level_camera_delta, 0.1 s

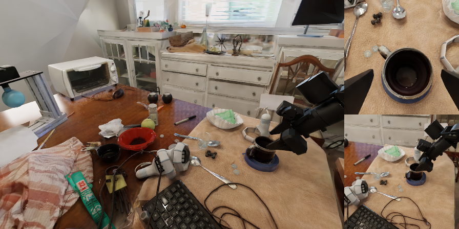R 327 344 406, -51 80 32, 56 3 83, 85. Camera 453, 0 52 85, 100 1 0

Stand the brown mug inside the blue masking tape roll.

R524455484500499500501
